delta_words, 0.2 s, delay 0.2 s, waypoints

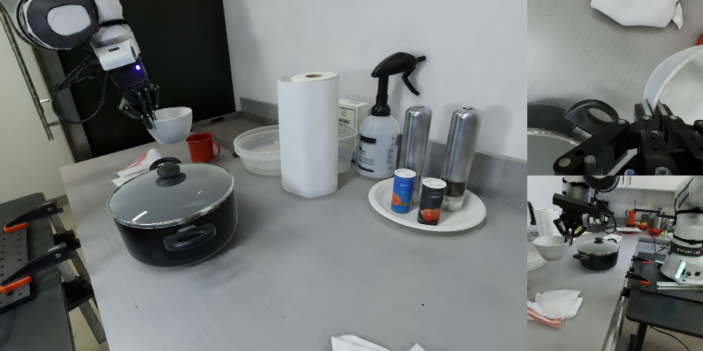R -302 202 753, 10 98 20, 42 -22 88, 7. Camera 396, -4 44 90, 100 9 0

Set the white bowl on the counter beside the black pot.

R right 74 up 33 near 129 cw 1 close 7
